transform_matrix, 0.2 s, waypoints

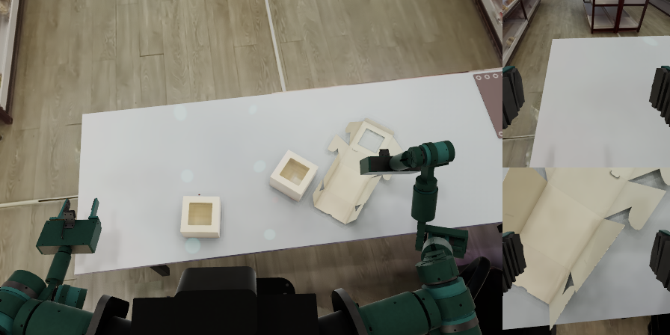R 444 -451 185, 28 1 -96, 0 -100 -1, 80. L 353 465 186, 93 -1 -37, 0 -100 2, 80. Camera -43 -43 1385, 39 -1 -92, -2 -100 0
right matrix: 0.960 -0.002 0.279 0.444 -0.004 -1.000 0.007 -0.451 0.279 -0.007 -0.960 0.185; gripper: 0.080
left matrix: 0.370 -0.001 0.929 0.353 0.019 -1.000 -0.008 0.465 0.929 0.021 -0.370 0.186; gripper: 0.080

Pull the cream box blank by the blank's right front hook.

right matrix: 0.964 -0.027 0.264 0.438 -0.032 -0.999 0.014 -0.451 0.264 -0.022 -0.964 0.184; gripper: 0.040
left matrix: 0.370 -0.001 0.929 0.353 0.019 -1.000 -0.008 0.465 0.929 0.021 -0.370 0.185
